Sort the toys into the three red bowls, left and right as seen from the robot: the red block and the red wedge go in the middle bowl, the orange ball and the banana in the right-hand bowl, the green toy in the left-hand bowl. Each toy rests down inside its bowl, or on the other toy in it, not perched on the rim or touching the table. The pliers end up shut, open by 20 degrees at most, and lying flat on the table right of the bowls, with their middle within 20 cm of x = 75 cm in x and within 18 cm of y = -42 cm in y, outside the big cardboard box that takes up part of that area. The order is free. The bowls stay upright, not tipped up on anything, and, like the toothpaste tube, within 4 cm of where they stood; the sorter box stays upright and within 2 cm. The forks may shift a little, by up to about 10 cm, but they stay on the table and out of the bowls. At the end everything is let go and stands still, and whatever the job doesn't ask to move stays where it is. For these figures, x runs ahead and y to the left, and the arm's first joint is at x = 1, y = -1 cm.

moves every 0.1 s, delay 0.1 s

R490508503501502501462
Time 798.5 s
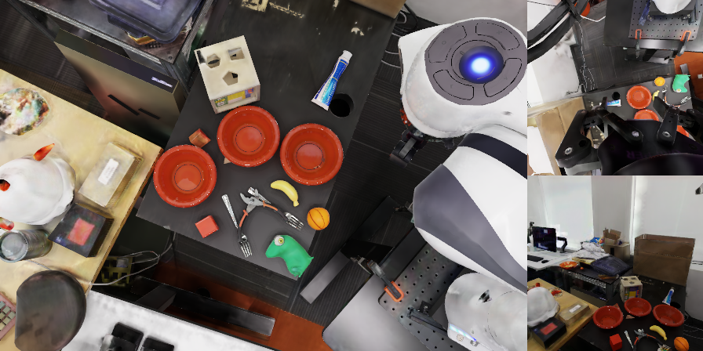C584 R567655284529595506444523420087e627559195

R480515506501504502462
R461532510503510504464
R445545511503515505475
R432555512504520507486
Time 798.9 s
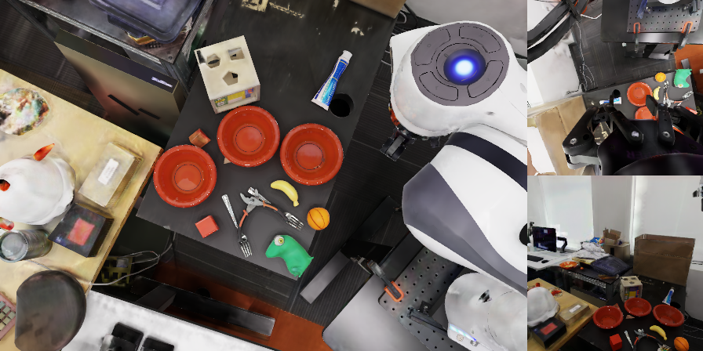C584 R561661286527596508438523425054e622559200

R425560514504524508500
R422562515504528510500
R422562516504530511500
R422561516503533512500
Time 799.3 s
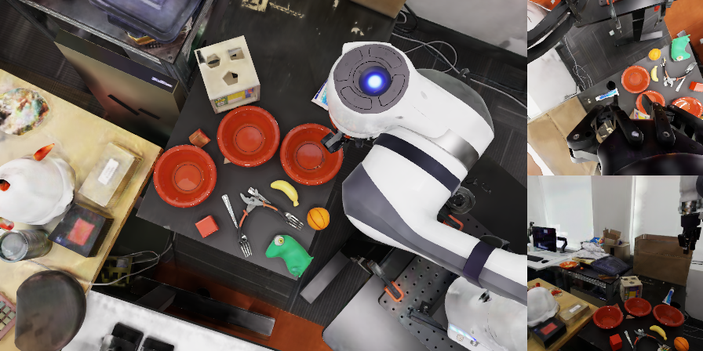C584 R541679289519598507420520444050e609561213

R422560516503535513500
R421560516502536513500
R421560515501537513500
R420561515500538513500
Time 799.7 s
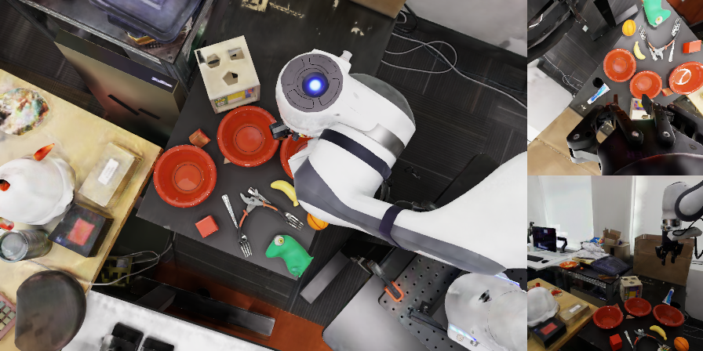C584 R523695293510599506405511472050e595567225

R420561516499539514500
R420562518499539513500
R421562519498538513500
R422563520497537512500
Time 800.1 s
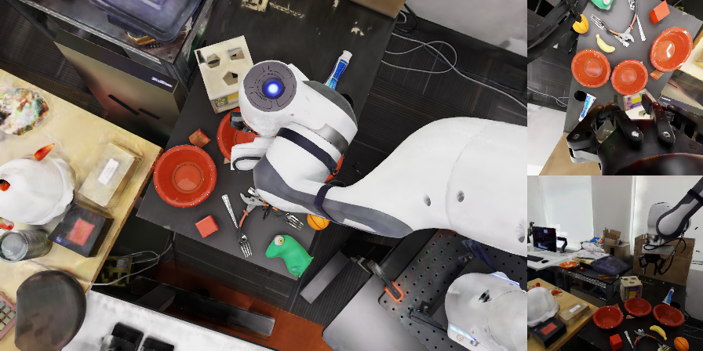C584 R502713296498600504401497510050e581579236

R422563520497536512500
R422565521497534511500
R423566521496533511500
R426568520496529510500
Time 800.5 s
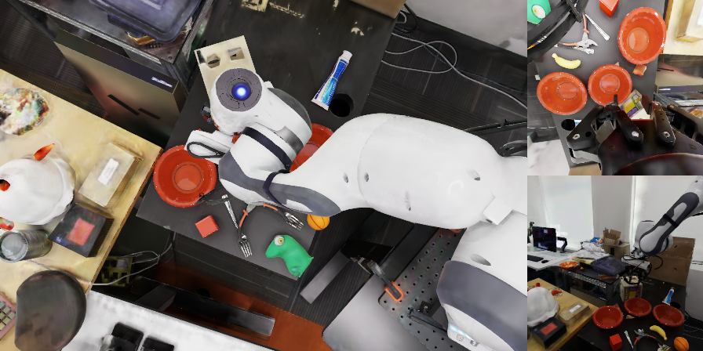C584 R479734300486599503413487548050e566600243

R429570520496527509500
R442566518497522508500
R452561516498518507500
R466548512499513505500
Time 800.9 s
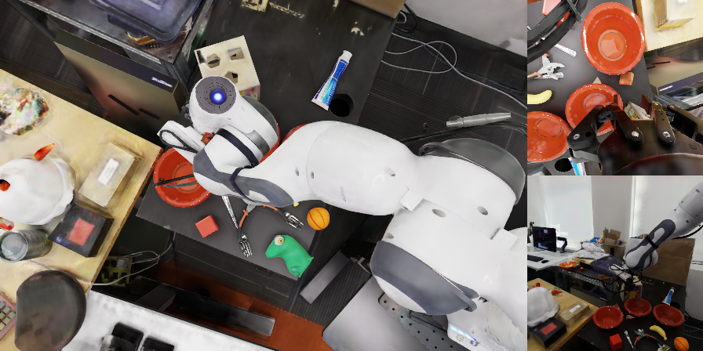C584 R465753303480598501428484567050e557622246

R476535509500509504500
R483519507501506503500
R486507506501504503500
R489499505501503502500
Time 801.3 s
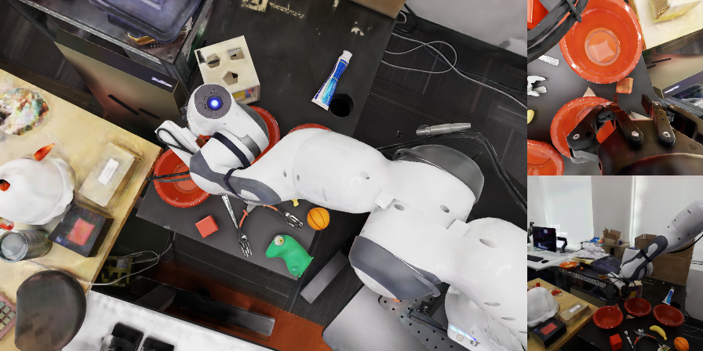C584 R461763304478598502432483572050e555634247

R491496504
R492497503
R494498502
R495500501
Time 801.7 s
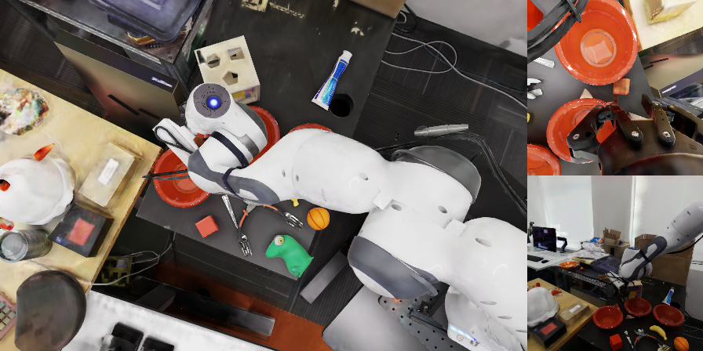C584 R459762305477597503434482573050e554635246

R498501500
hold
hold
hold
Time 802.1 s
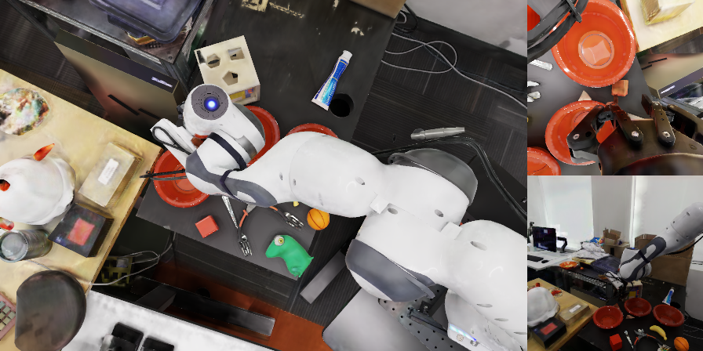C584 R459762305476597503434482573050e554636246

hold
hold
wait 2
R503506501500500500506
R506513504500501500506
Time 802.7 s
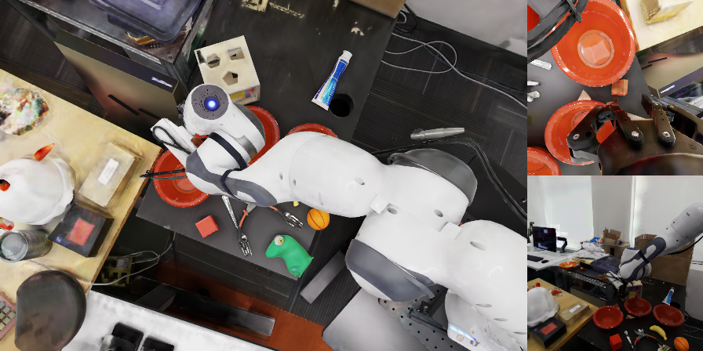C584 R459762305477597504434481573050e554636246

R503522504
R498528505
R494529505
R492528505
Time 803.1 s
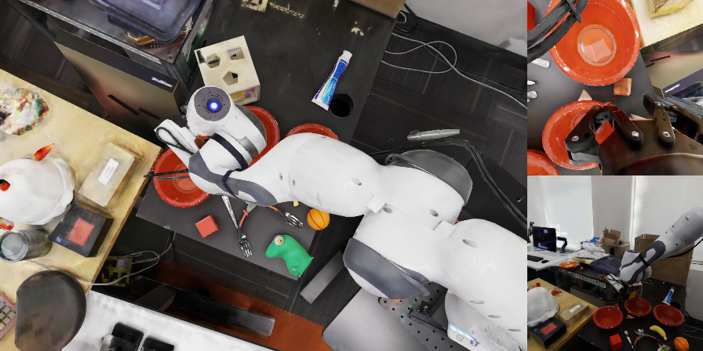C584 R460768305477597504435482573056e554640246

R491526504
R491524504
R491521504
R491519503
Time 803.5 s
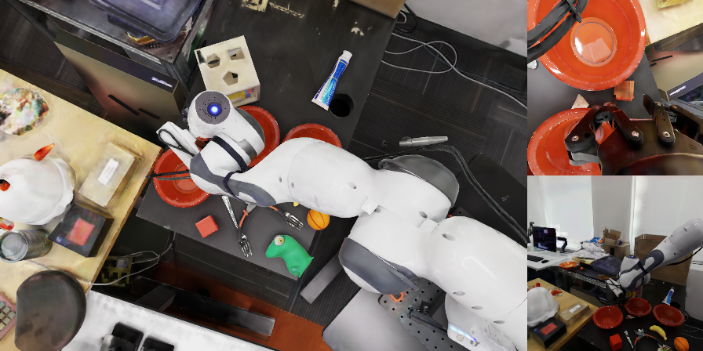C584 R458776306477597503435482574056e554651245

R494513502
R497508502
R499504502
R500501502
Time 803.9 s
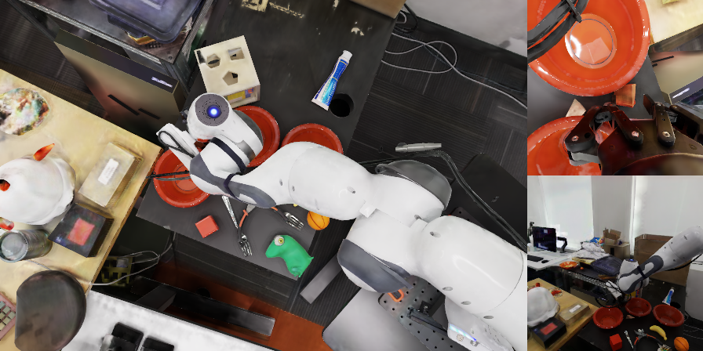C584 R457779306476597504435481574056e555657245

hold
R501499501
hold
R502500500
R502500500500501499460
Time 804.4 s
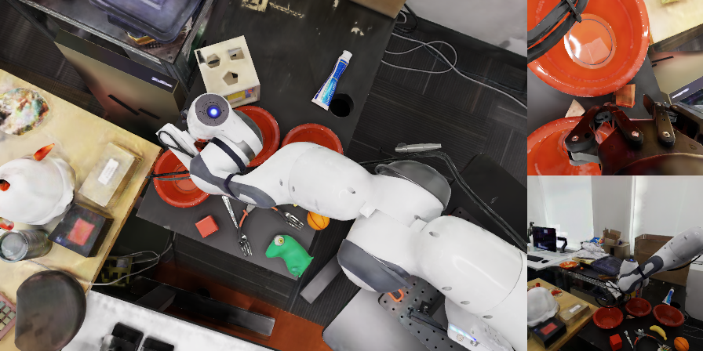C584 R457779306476597504435481574056e555657245

R502500500500501499460
R502500500500500499460
R501500500500500499460
R501500500500500499467
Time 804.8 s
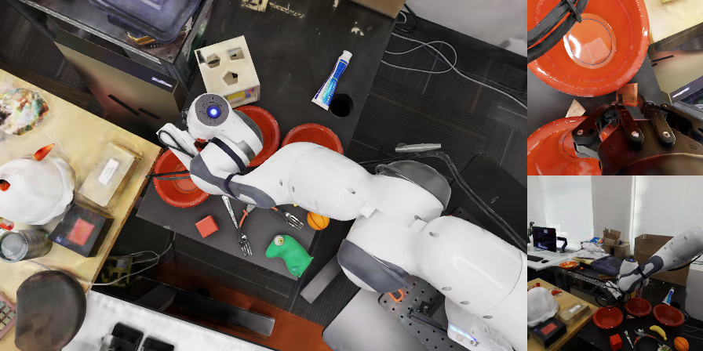C584 R457779306476597504436481574033e555657244

R501500500500500499467
R501500500500500500467
hold
hold
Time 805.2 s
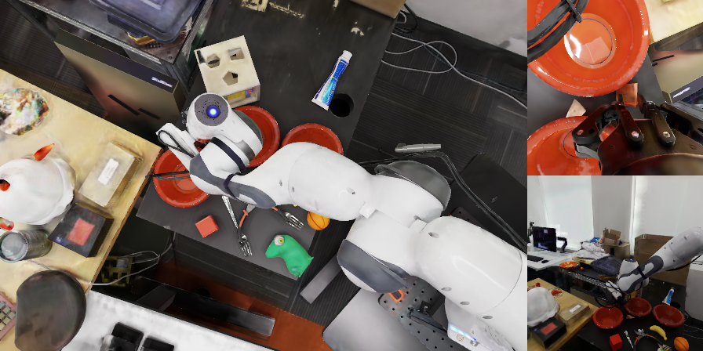C584 R457779306477597504435482574033e555656245

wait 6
R504491505
R507483509
R507462509
R506443508
R521430500499502500490
R538425492499504499490
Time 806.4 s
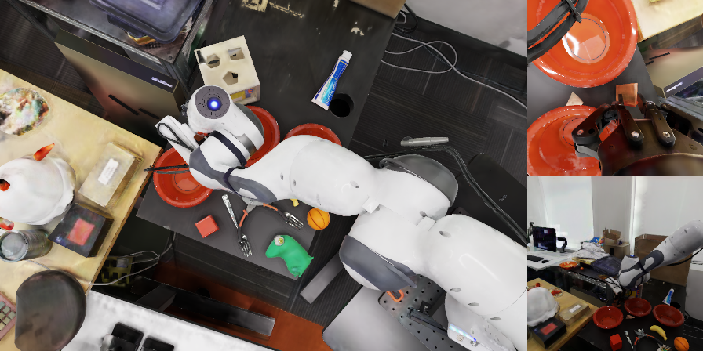C584 R458769310476597505437480575033e555645246

R566443483498509499490
R592465474497514498490
R614498463495517496490
R630528453493518493490
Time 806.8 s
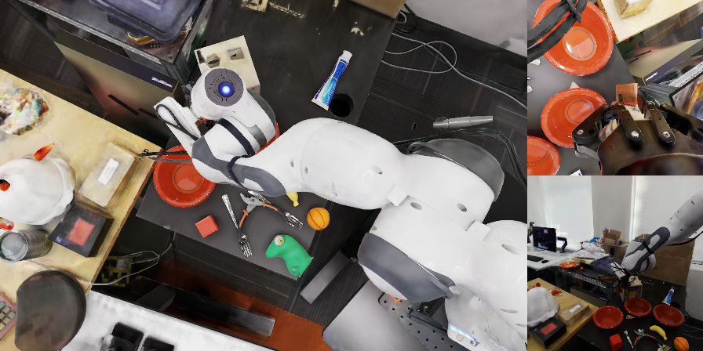C584 R467748315471595512447474580032e557623248

R612553454493514492490
R578557466496511495490
R535541483499507499490
R507530494500504502490
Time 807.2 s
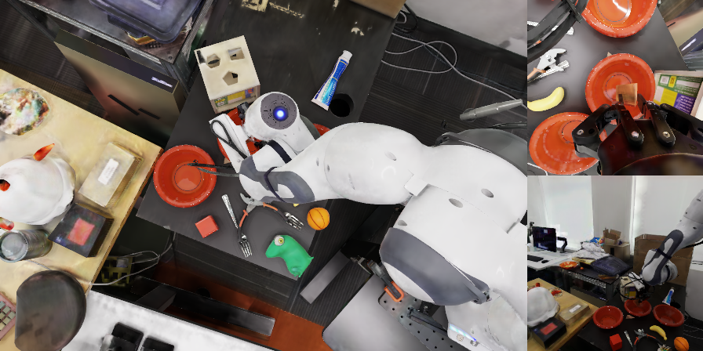C584 R495764304480598509454483587032e561616249

R494524500500503503490
R490524503500502504490
R489523505501502504490
R489524506501502504490
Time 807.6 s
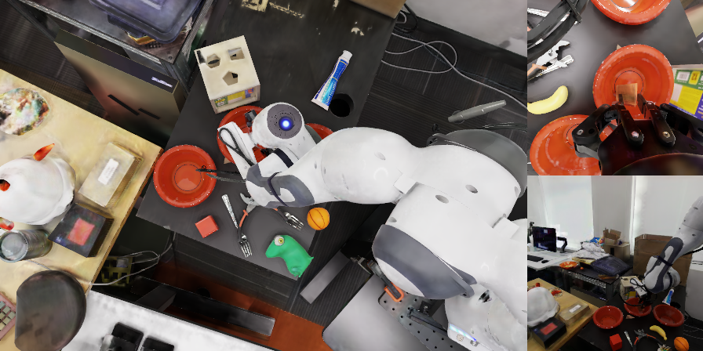C584 R498772302481598508455484588032e560621250

R490518506501502504490
R490512505501502504490
R491506505501502504490
R491502504500502503490
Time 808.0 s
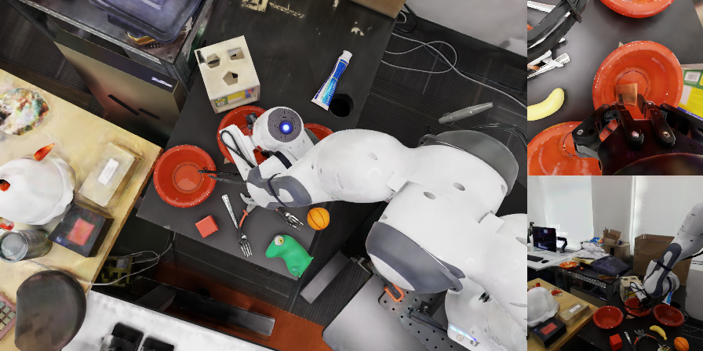C584 R498777302481598509455483588032e559624250

R491501504500502503514
R492501504500501503512
R492501504500501503512
R492501504500501503507
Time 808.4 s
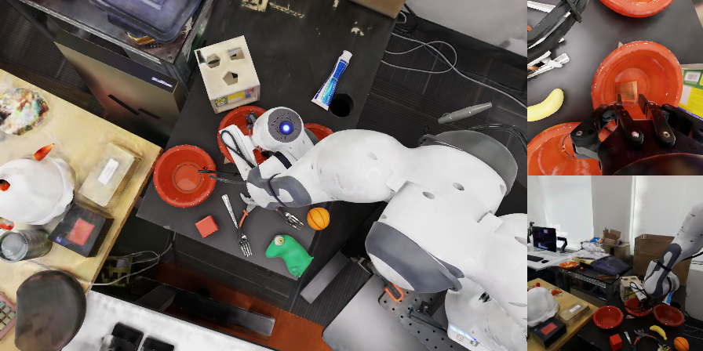C584 R498776302481598509455483588044e559625250

R492501504500501503500
R493501504
R495502503
R497503502
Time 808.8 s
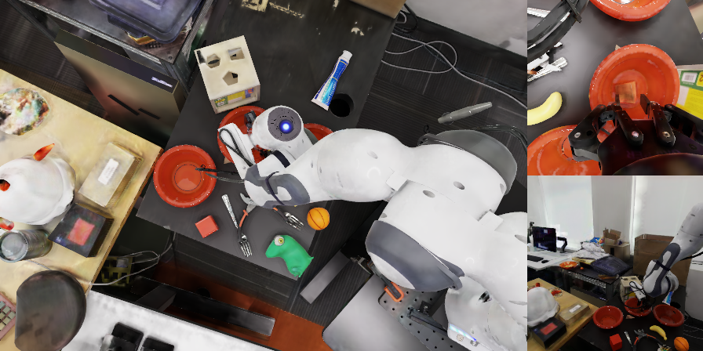C584 R497776302479597509457483589044e559625251

R499502501
hold
hold
hold
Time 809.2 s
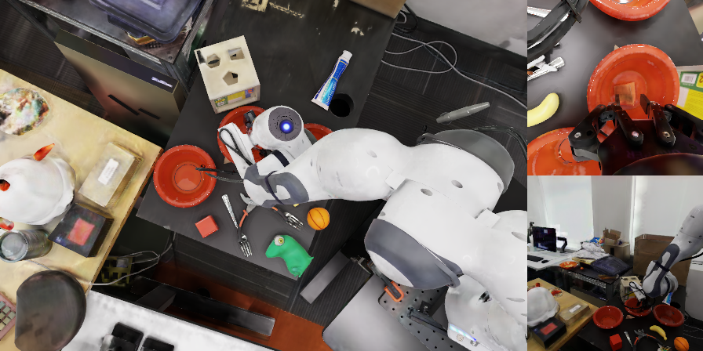C584 R496777303479597509456482588044e559626251

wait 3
R504489498
R507480496
R515464489501495500500
R523449482503490499500
R533450468507474497500
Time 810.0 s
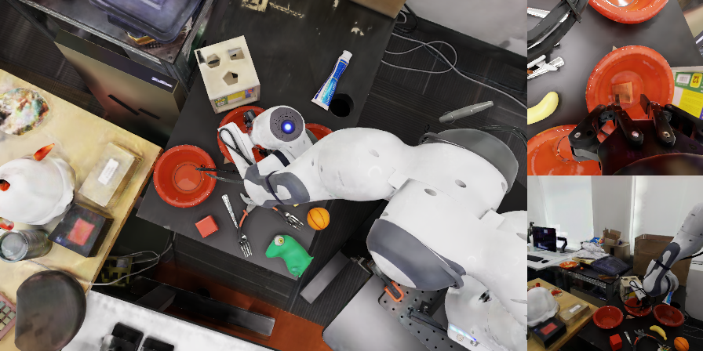C584 R496772303477597511454479586044e560622251

R540455457511461495500
R543468451514451493500
R544479449516447492500
R541486452517445491500
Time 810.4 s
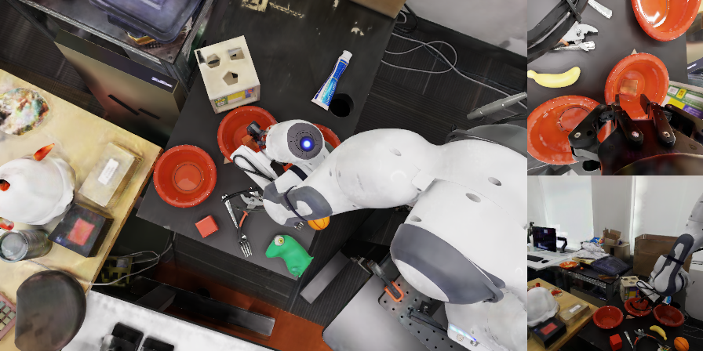C584 R504764293475596515421471555044e563611249

R539489456518445490500
R537490459520445489500
R534489460520445489500
R533489459520445488500
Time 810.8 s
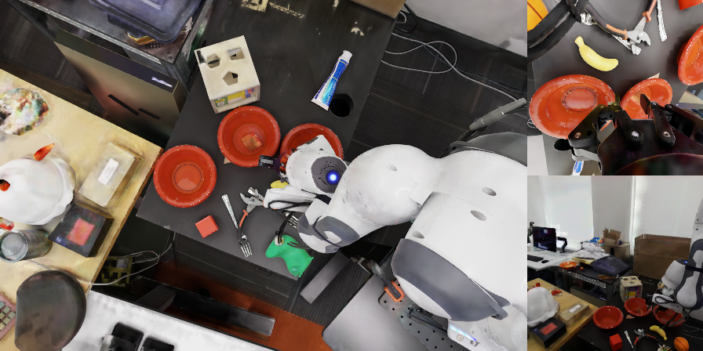C584 R513764281474595519404474498044e560608243

R534489458520445488500
R534492458519448488500
R534496458516452486500
R525498470510467489500
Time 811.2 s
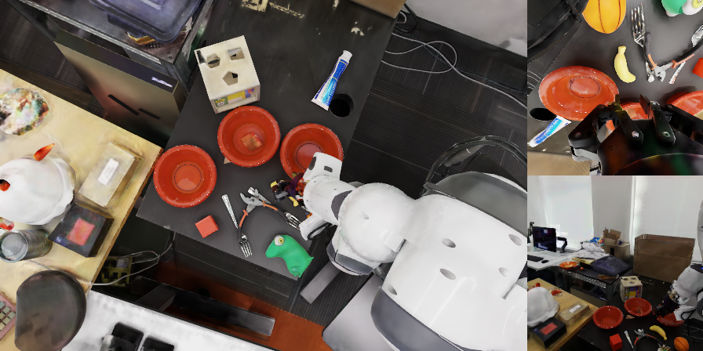C584 R521763269473594523417490445044e554608233

R517498484506481493500e502494498
R510496496503491497500e506494507
R507496501502496498500
R506495501
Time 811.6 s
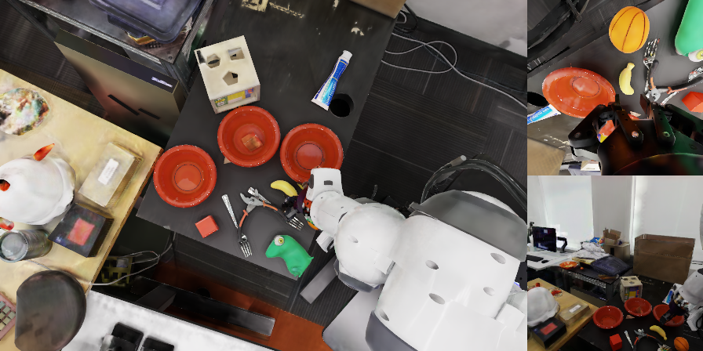C584 R524763265475594524427498432044e552608229

R504494499
R503494498
R503494497
R502495498
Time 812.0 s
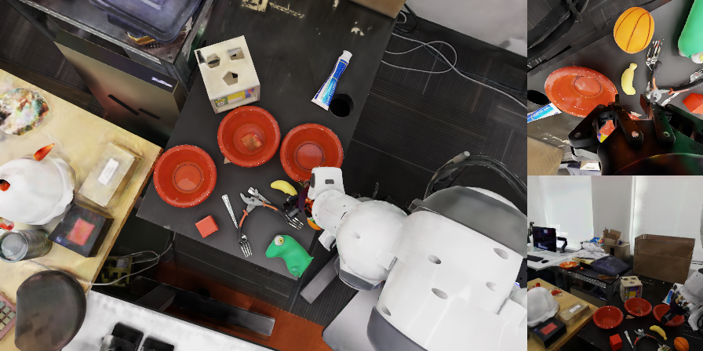C584 R525763266475594524428499431044e553608230

R501497498
R500499499
hold
hold
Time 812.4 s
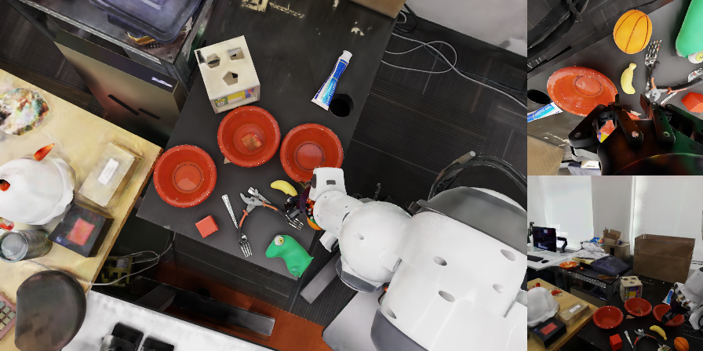C584 R525762265475594524427498431044e553606229

hold
R497503491500504496500
R494504483500508492500
R491515483500513487500
R486524487501517483500
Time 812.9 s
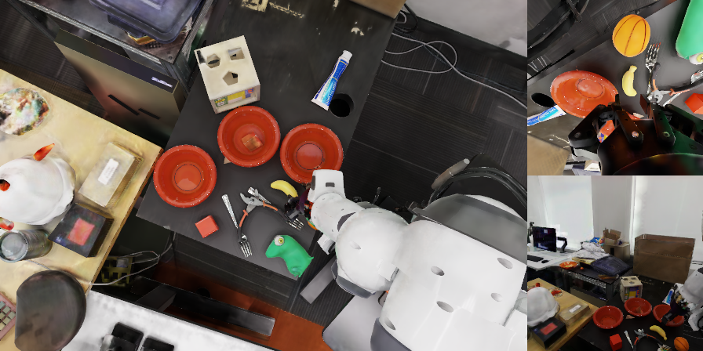C584 R526763263483595525423503436044e551606224

R486529497501514487500
R488532508502511491500
R494535516503507496500
R500537522503505497500
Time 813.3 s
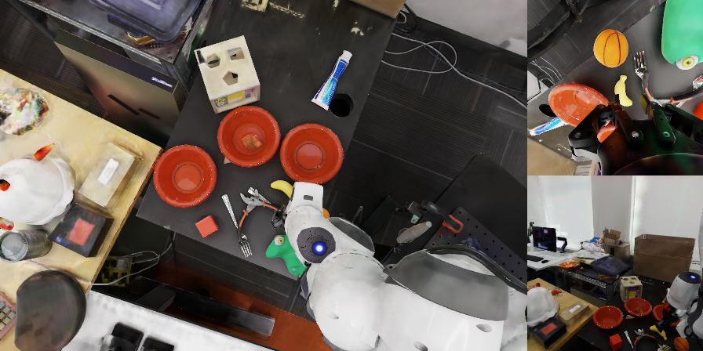C584 R522769258496597525418511445044e547609213

R501537522503503498500
R499535519502502499500
R497532517
R495530515
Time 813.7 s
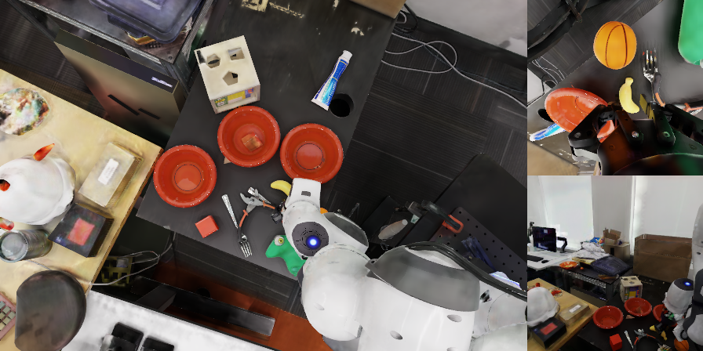C584 R524776262499596526417514446044e545615213

R495523511
R496518507
R497514504
R497511503
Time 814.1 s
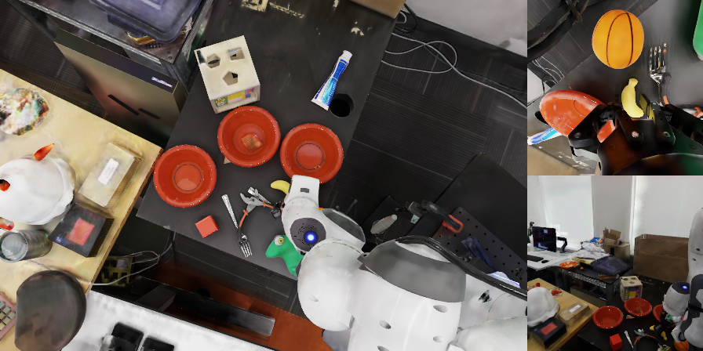C584 R524780264499596527417514446044e544619214

R497510503
R497509503
R497509503
R497509503
R497509503501501502460
R497509503501501501460
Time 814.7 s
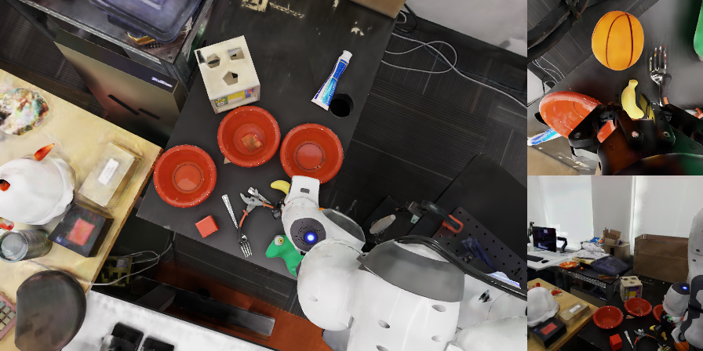C584 R524780264499596527417514447042e544620214

R497507503501500501460
R498505502500500501469
R498504502500500500474
R499504502500499500475
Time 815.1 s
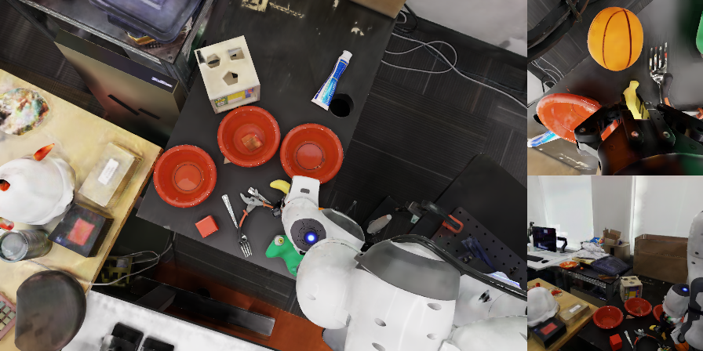C584 R524781264498596527416513448024e543621215

R499504501500499500476
R499504501
R500504501
R500504501
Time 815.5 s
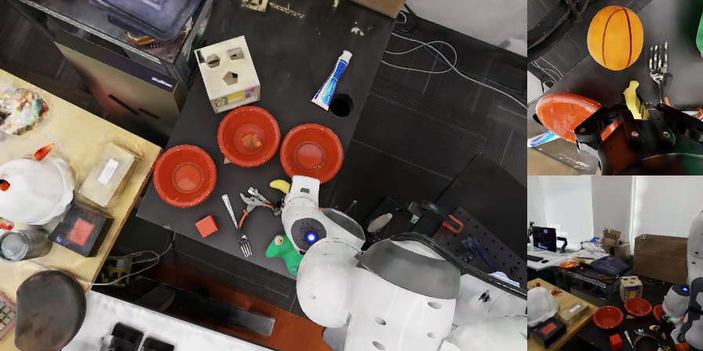C584 R523781264498596527416513447024e544620215

R500503501
R500503501
R500503501
R500503501
R500503501
R500503501
R500503501
R500503501
R500503501
R501492499
R503481497499500500490
R503462497
R503443497
R512426509
R523416520
R541431537499500497490
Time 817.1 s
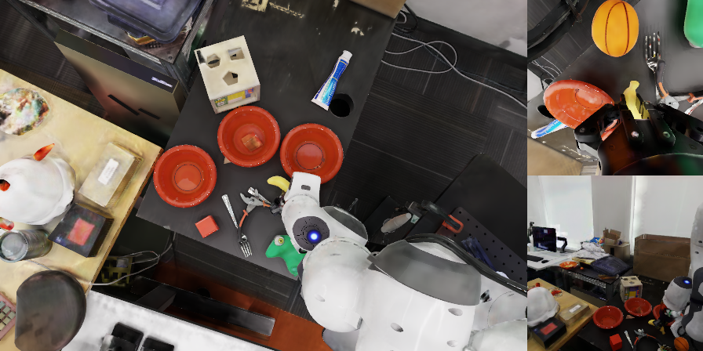C584 R522771267495596529415511448024e546613216

R554451549498499496490
R559479557497499496490
R558499562497498496490
R539519546498498497490
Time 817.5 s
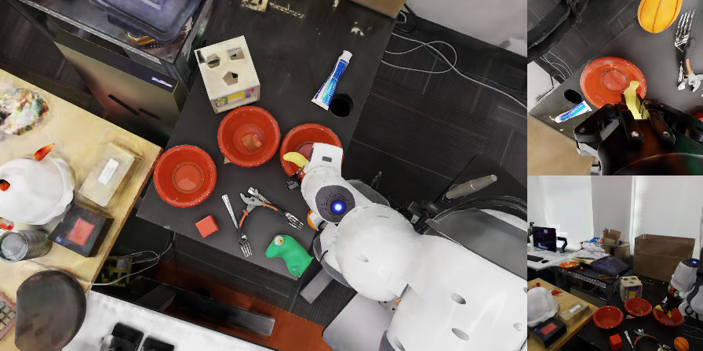C584 R537760286498596528415514449024e554603228

R518534528499497499490
R501539509499497500490
R493539499500497500490
R493534497500497500490
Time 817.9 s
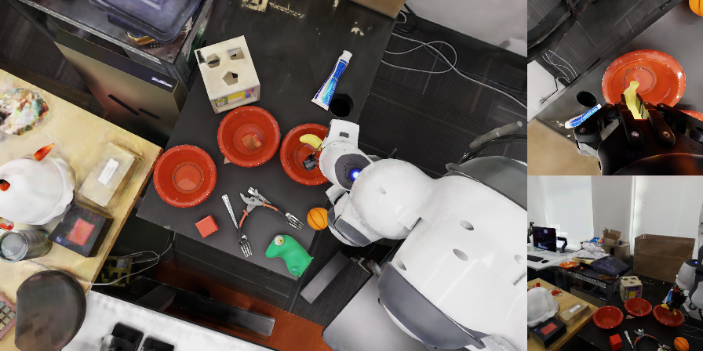C584 R543769293499596527415513449024e557609239

R495528499
R497523502
R498520503
R499512502
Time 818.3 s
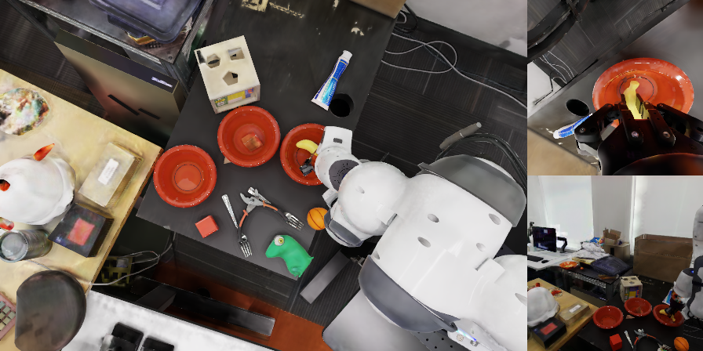C584 R542777292499596527416514447024e554618241

R499506501
R500500500
R500497499
R500496499500500500516
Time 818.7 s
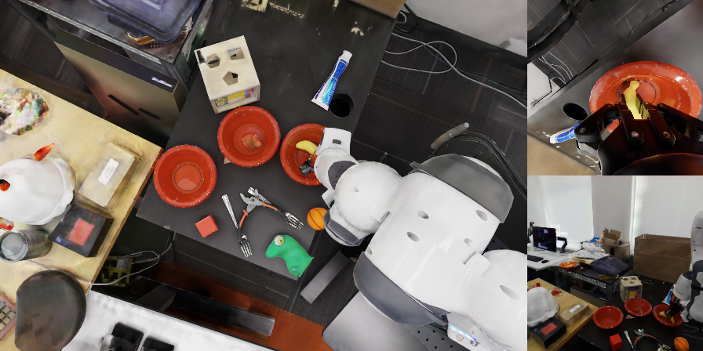C584 R542780292498596527416513447024e554621241

R500496500500500500516
R500496500500500500516
R501495500500500500515
R501496500500500500506
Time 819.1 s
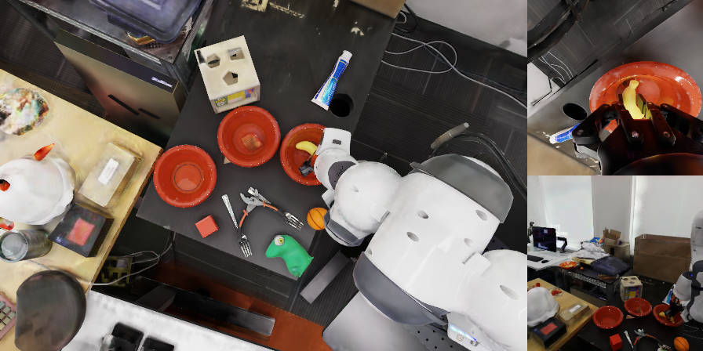C584 R542780292498596527416513447037e554621241

R501496500
R501496499
R501496499
R501496499
R501496499
R501496499
